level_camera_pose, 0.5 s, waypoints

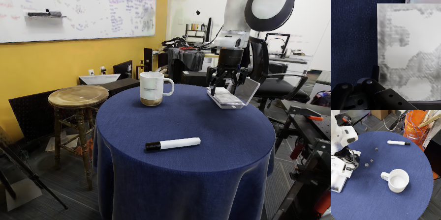R 228 215 581, 1 100 -1, 99 -1 10, 74. Camera 269, 2 45 89, 100 -5 0
R557554395501600499599499510074

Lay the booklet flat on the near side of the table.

R554554372501600500600499509034
